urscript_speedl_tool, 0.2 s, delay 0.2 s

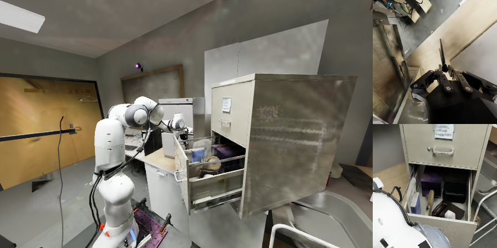R -9 463 952, 19 98 6, -28 -1 96, 21. Camera 686, -1 23 97, 100 4 0

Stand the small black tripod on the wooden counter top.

speedl(in_tool([0.007, -0.001, 0.030, 0.00, 0.00, 0.02]), a=5)
rq_move(255)
